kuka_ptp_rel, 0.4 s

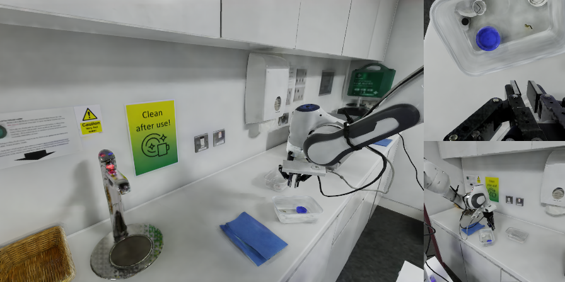R joints 14 -8 -17 -135 -19 136 64, 520 -64 107, 15 -22 -96, 81 58 0, 18. Camera 141 643 539, 75 -58 -32, -61 -79 0

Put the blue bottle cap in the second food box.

PTP_REL {A1 -1.73, A2 -2.21, A3 2.06, A4 -9.05, A5 -13.26, A6 9.23, A7 3.37}
GRIP(18.3)
